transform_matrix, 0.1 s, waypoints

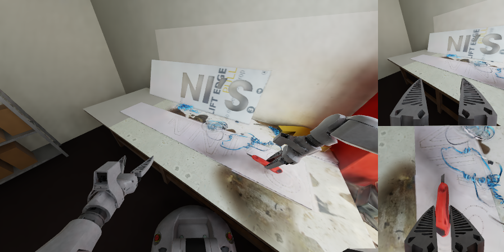R 396 -441 70, 17 21 -96, 76 -64 -1, 45. L 349 260 205, 93 0 -36, -1 -100 -2, 119. Base. Camera 53 28 628, 79 -1 -62, -1 -100 0
right matrix: 0.621 0.764 0.174 0.396 0.734 -0.645 0.215 -0.441 0.276 -0.006 -0.961 0.070; gripper: 0.045
left matrix: 0.357 -0.011 0.934 0.349 -0.020 -1.000 -0.005 0.260 0.934 -0.017 -0.357 0.205; gripper: 0.119
base: 0.000 0.000 0.000

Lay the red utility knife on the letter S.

right matrix: 0.760 0.616 0.207 0.383 0.593 -0.788 0.167 -0.458 0.266 -0.004 -0.964 0.066; gripper: 0.000
base: 0.000 0.000 -0.001
